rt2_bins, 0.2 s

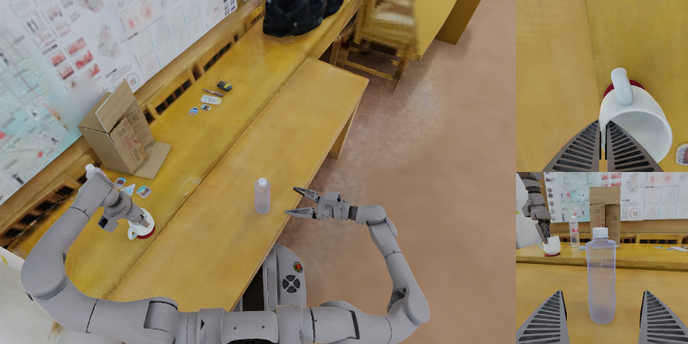R 514 -172 150, 38 90 -22, 92 -39 -2, 109. L 432 424 141, 9 -15 -98, 65 76 -6, 7. Camera -131 -22 1304, 57 -1 -82, -3 -100 -1

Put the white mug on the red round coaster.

0 128 128 128 128 128 128 21 128 128 128 128 128 128 179
